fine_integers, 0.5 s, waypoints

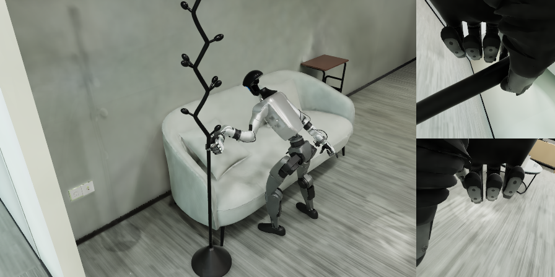R -364 -214 573, 17 -2 -99, 99 3 17, 91, tips -27 -51 133, -35 -166 122, -3 -86 83, 11 -90 81, 23 -97 75. L 122 573 915, 55 84 -1, -84 55 3, 11, tips 6 87 131, 7 113 133, 9 90 84, 21 93 81, 32 98 73. Camera -759 1975 1915, 46 -74 -49, -86 -51 -3
-36443,-21354,57349,20866,21540,1534,9100,-2665,-5078,13273,-3462,-16568,12202,-267,-8577,8330,1051,-9016,8112,2301,-9732,7520,12225,57251,91545,-7582,14466,7939,1112,586,8739,13109,660,11330,13346,862,9024,8426,2126,9274,8060,3163,9807,7267

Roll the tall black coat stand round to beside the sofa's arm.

-36458,-21360,57363,20865,21547,1529,9100,-2665,-5080,13274,-3462,-16569,12202,-267,-8577,8329,1051,-9016,8112,2303,-9731,7527,12354,52206,91925,-7405,14406,8037,0,587,8736,13110,660,11331,13346,860,9025,8422,2126,9274,8059,3162,9807,7267
